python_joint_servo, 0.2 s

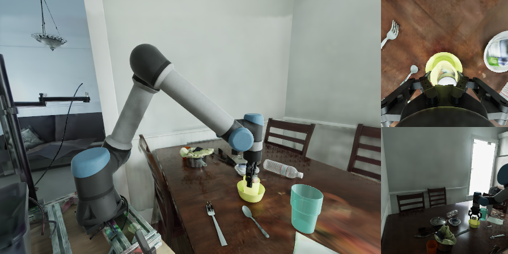R joints -231 -59 100 -131 -90 -151, 395 491 81, 0 1 -100, -17 99 1, 66. Camera 602 -158 475, -63 74 -21, 77 64 -4
arm.servo_j([-4.037, -1.030, 1.746, -2.290, -1.565, -2.636])
arm.gripper.move(0.066)

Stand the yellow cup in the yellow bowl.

arm.servo_j([-4.035, -1.026, 1.746, -2.290, -1.566, -2.637])
arm.gripper.move(0.032)
